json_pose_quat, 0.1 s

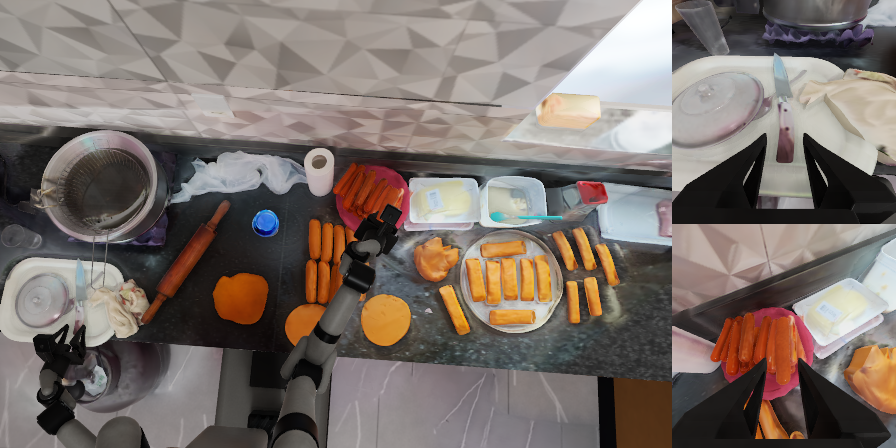R 597 -355 139, 72 -27 -64, -42 -90 -10, 37. L 250 489 29, 85 2 -53, 2 -100 0, 44. Camera 347 -238 1289, 19 1 -98, 6 -100 0
{"right": {"position": [0.597, -0.355, 0.139], "rotation": [0.047, 0.879, -0.216, 0.422], "gripper": 0.037}, "left": {"position": [0.250, 0.489, 0.029], "rotation": [0.007, -0.874, -0.010, -0.485], "gripper": 0.044}}

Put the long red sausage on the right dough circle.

{"right": {"position": [0.597, -0.355, 0.140], "rotation": [0.048, 0.879, -0.217, 0.423]}, "left": {"position": [0.251, 0.489, 0.030], "rotation": [0.006, -0.874, -0.009, -0.486], "gripper": 0.045}}
